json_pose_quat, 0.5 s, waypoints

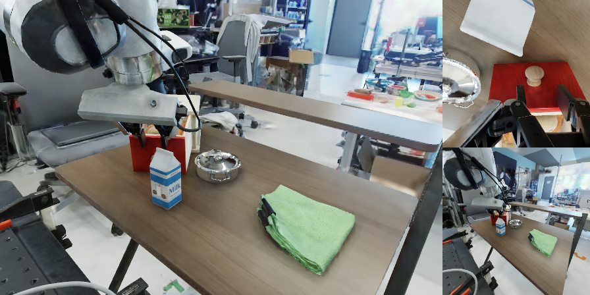R 546 132 85, 31 29 -91, -67 74 1, 40. Camera 251 -339 321, 66 63 -41, 71 -71 4
{"arm": {"position": [0.546, 0.132, 0.085], "rotation": [0.200, -0.349, 0.912, 0.081], "gripper": 0.040}}

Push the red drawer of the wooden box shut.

{"arm": {"position": [0.569, 0.150, 0.075], "rotation": [0.220, -0.356, 0.904, 0.088]}}
